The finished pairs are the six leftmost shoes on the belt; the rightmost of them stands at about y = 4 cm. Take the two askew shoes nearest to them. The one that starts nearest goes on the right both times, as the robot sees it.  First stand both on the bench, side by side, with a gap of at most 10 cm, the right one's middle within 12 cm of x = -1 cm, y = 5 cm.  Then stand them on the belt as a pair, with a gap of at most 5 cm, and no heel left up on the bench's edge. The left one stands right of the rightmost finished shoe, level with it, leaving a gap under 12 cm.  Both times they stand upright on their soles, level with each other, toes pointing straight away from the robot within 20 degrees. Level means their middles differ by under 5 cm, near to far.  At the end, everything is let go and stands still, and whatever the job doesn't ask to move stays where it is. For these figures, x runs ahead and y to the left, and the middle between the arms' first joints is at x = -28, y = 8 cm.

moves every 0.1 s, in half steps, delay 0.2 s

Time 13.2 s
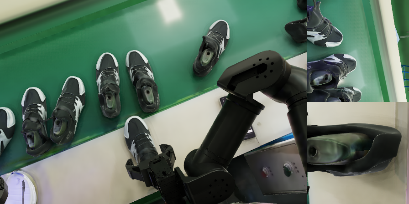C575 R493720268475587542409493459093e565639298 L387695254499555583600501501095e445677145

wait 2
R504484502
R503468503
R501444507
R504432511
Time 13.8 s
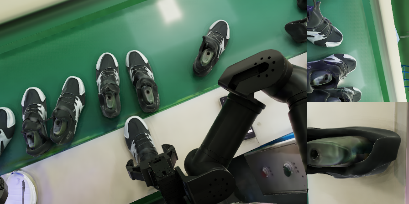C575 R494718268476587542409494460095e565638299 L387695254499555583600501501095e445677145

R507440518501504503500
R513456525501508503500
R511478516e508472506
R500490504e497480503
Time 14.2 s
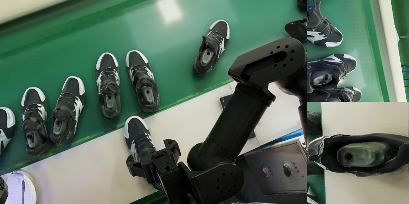C575 R495707271476587543408494461095e568631301 L387695254499555583600501501095e445677145

hold
hold
hold
R505506513499502497500e506496501
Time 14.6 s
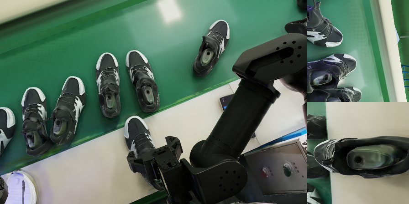C575 R496705273476587543407493463095e569628302 L387695254499555583600501501095e445677145

R515518557501512492500e523492503
R531532618506526487500e544488504
R550538666504538486500e564484504
R579538694497548486500e580478502
R605532705494556489500e587476496
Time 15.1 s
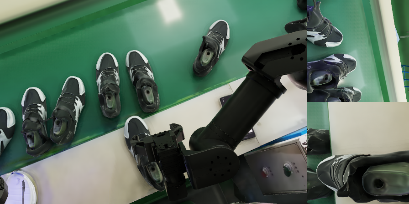C575 R501711288488588546403500474095e576626302 L387695254499555583600501501095e445677145

R626522701492560494500e589478491
R637510682488562502500e588480484
R635498657487560510500e580482480
R618490625489550515500e570486480
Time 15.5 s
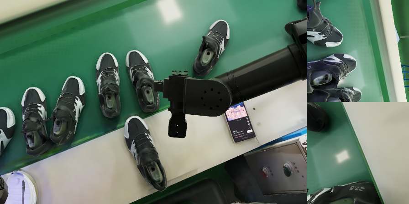C575 R524718326512592538401507513095e593622301 L387695254499555583600501501095e445677145

R594488591494540515500e552490481
R557490553498524510500e531494489
R521494522500508504500e511498496
R502498505
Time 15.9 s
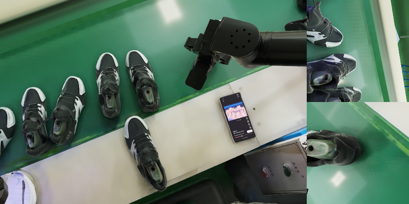C575 R546717349514595527410501544095e606619297 L387695254499555583600501501095e445677145

hold
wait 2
R503508503
R506518507
R508526508
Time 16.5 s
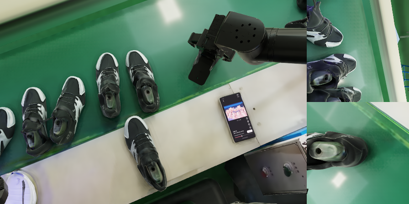C575 R547717351513595527411499546095e607619297 L387695254499555583600501501095e445677145

R508528506
R510528507
R509526508
R509526508
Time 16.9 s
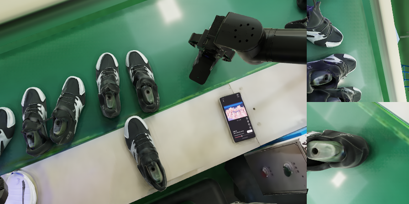C575 R548721352513595527411499546095e606621297 L387695254499555583600501501095e445677145

R508528506
R508528506
R507528505
R506528507
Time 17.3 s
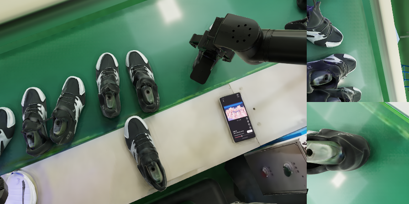C575 R550726354513595527411499546095e605623298 L387695254499555583600501501095e445677145

R507528505
R507528505
R507528505
R507528505
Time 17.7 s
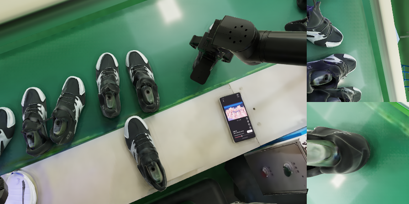C575 R550731356513595527411499546095e603625298 L387695254499555583600501501095e445677145

R507528505
R507528505
R507528505
R507528505
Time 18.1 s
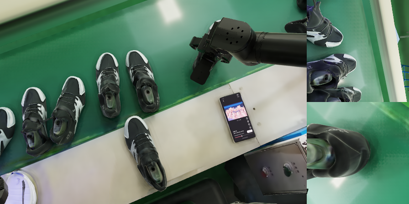C575 R551736357513595527411499546095e600628298 L387695254499555583600501501095e445677145

R505528504
R506528502
R507528503
R506518502499500497460
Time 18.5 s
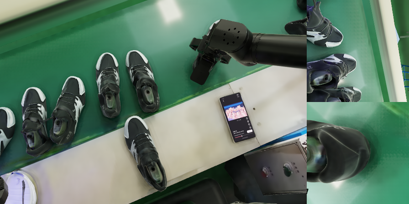C575 R552741359513595527411499546095e598631299 L387695254499555583600501501095e445677145

R503508499499500497460
R501502498500500500460
R501504498500500500460
R501502498500500500460
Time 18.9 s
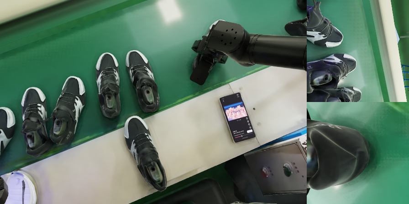C575 R552744359514595527411500546078e596632299 L387695254499555583600501501095e445677145

R501502498500500500460
R501480494
R500458491
R488434473502490501490
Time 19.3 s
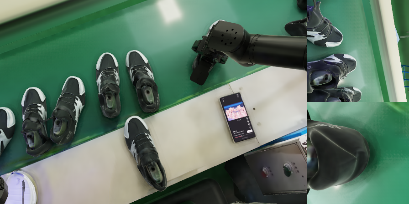C575 R553744358514595527411500546078e597631299 L387695254499555583600501501095e445677145

R476424450504480502490
R480454461501486503490
R489480491
R499492508
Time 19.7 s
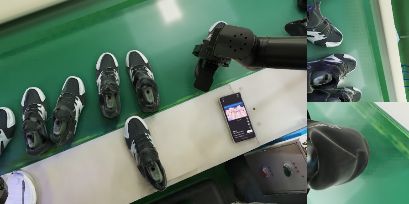C575 R551734351512595527408501540078e604626297 L387695254499555583600501501095e445677145

R499492508
R499492508
R499492508
R499494506
R498496504
R498498504
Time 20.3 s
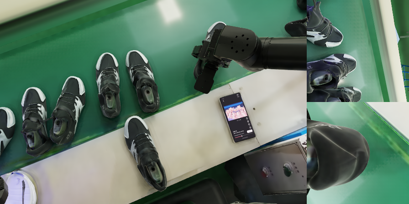C575 R550732350511596527408500538078e606625297 L387695254499555583600501501095e445677145

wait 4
R488474467500490500490
R479450432500480500490
R474442415498476499490
R477442413498476499490
R475442417499476502490
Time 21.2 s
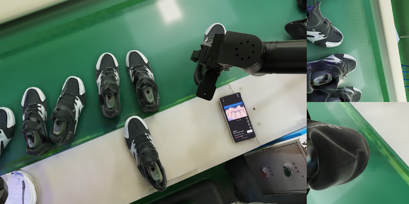C575 R548725342509595529405500530078e610622295 L387695254499555583600501501095e445677145

R476442415499476502490
R480452426500480500490
R483460438500482500490
R493480466498490499490
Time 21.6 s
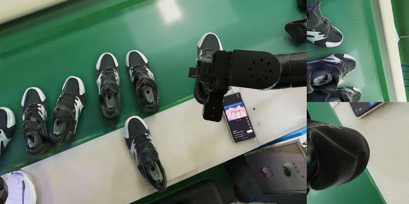C575 R543713326504595530401500514078e616617292 L387695254499555583600501501095e445677145

R498496488
hold
hold
R500502496
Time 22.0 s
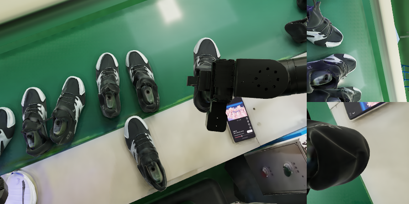C575 R541709321502595530400500508078e618616291 L387695254499555583600501501095e445677145

R500502496
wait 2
R498510488501496498490e499506502
R493532460500486496490e491522507
R482558420500472491490e480544511
R471574385500462491490e473564512
R460574356495458496490e470576509
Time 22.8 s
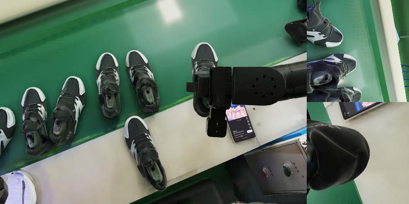C575 R541712318503595531400502504078e617617292 L387695254499555583600501501095e445677145

R456562346495460502490e471582501
R455544352494464508490e476578494
R464526373492474509490e482564490
R476512420495484507490e489542491
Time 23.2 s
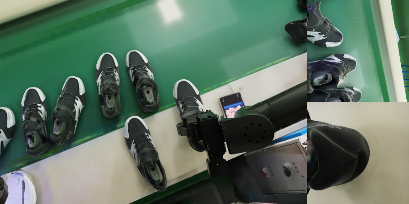C575 R532727289495595531404504472078e611633293 L387695254499555583600501501095e445677145

R488502467498494504490e495518496
R497500492
hold
hold
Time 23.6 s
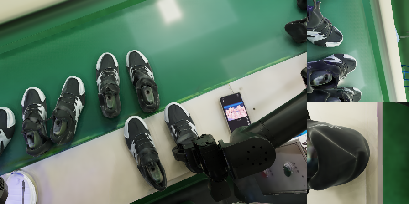C575 R528729275489595528407500463078e609641292 L387695254499555583600501501095e445677145

hold
R498508499
R498516499
R503522499
R503522499
R503514499500500500518
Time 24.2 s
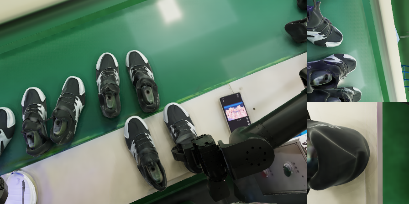C575 R528731275488595528407500463078e608641292 L387695254499555583600501501095e445677145

R501506498500500500518
R501502498498500499516
R503504497499500497509
R503502499
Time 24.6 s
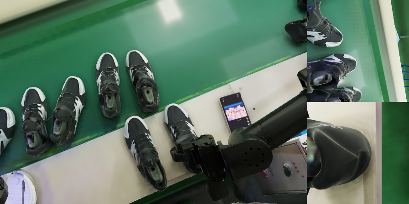C575 R527733275488595528407499463086e608642292 L387695254499555583600501501095e445677145

R503502499
R503502499
R503502499
R504478495
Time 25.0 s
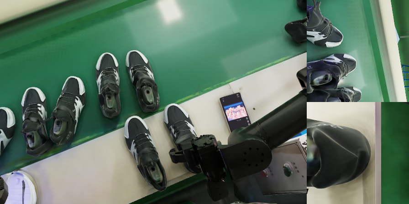C575 R527733275488595528407500463095e608642292 L387695254499555583600501501095e445677145

R506452492
R501418492
R500398489
R487390490
R476390490
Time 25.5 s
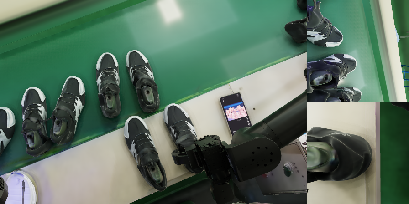C575 R529722273490596527407501463095e609638292 L387695254499555583600501501095e445677145

R452398494
R432406496
R433422499
R443436501e434452526
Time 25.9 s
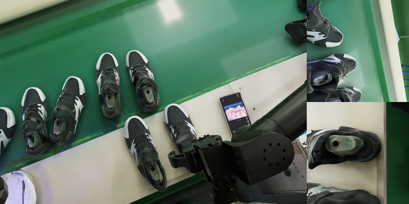C575 R525704271491596527407501463095e607632295 L387695254499555583600501501095e445677145

R469464502e463460515
R489484506
hold
hold
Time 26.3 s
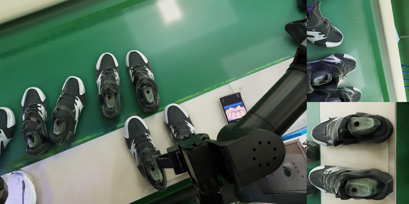C575 R515691270489595528407500463095e593625301 L387695254499555583600501501095e445677145

hold
R491508496e488500502
R469524486497500501500e455502509
R442544479496500500500e416502512
R428556475e388502508
R428560475e381502498
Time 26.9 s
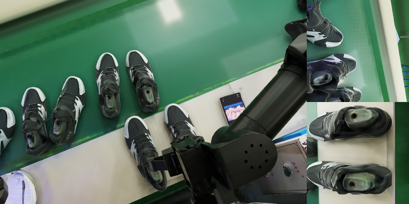C575 R510694268488596526407499463095e587625302 L387695254499555583600501501095e445677145

R442552479504500500500e397500492
R464534489e431500492
R484516497e471500496
R497504503
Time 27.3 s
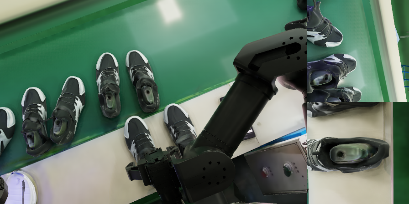C575 R497705263488596527407499463095e567625302 L387695254499555583600501501095e445677145

hold
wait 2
R499510502
R498520504
R498526506
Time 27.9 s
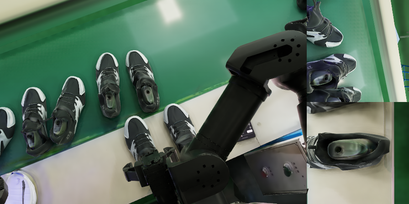C575 R495706263488595527407499463095e564625301 L387695254499555583600501501095e445677145

R499526506
R499526506
R499526506
R498526504
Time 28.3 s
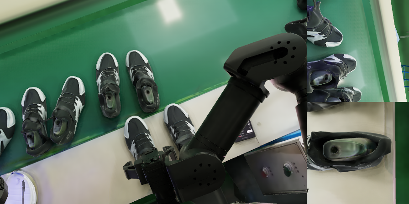C575 R495711265488595527407499463095e564627301 L387695254499555583600501501095e445677145

R498526504
R498526506
R498526506
R498526506
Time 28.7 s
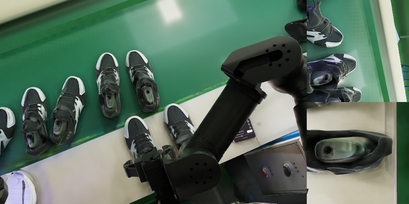C575 R495716266488595527407499463095e563629301 L387695254499555583600501501095e445677145

R500526504e504528495
R501516503501500498460e506524496
R500506500501502498460
R496498500501500503460
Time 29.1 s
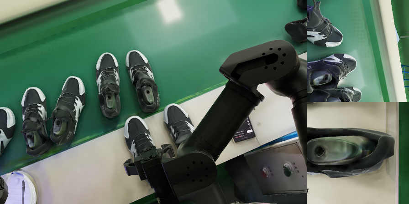C575 R495721267489595528407500463093e564632300 L387695254499555583600501501095e445677145

R496498500499500502460
R500500500500500500460
R500500500500500500460
R500500500500500500460
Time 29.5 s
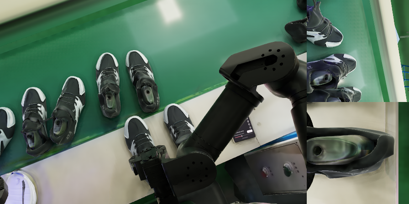C575 R494721267488595528407500463062e564633300 L387695254499555583600501501095e445677145

R500474500
R500450500
R496416514
R500398526
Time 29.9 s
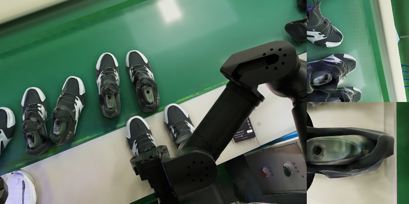C575 R495719267490596528407501463062e565632300 L387695254499555583600501501095e445677145

R495432522
R490472509
R496496498
R496496498
